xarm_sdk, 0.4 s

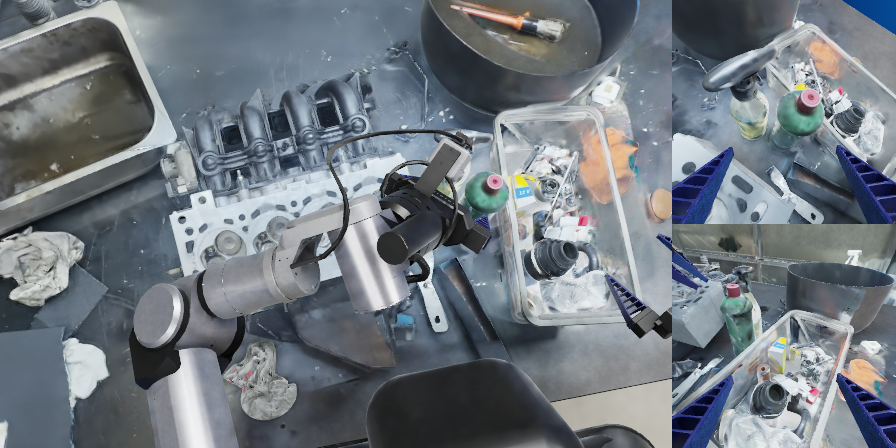R 252 -413 218, 89 37 -26, 40 -92 4, 103. L 392 -161 241, 39 -63 -67, -76 -63 16, 103. Camera 140 71 1034, 30 -6 -95, -20 -98 0
right.set_servo_cartesian([252.2, -413.1, 218.1, 171.1, -75.0, 31.9])
right.set_gripper_position(850)
left.set_servo_cartesian([391.9, -161.4, 241.3, 166.5, -46.3, -40.2])
left.set_gripper_position(850)

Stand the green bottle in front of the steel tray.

left.set_servo_cartesian([390.6, -168.7, 240.5, 169.7, -46.2, -42.0])
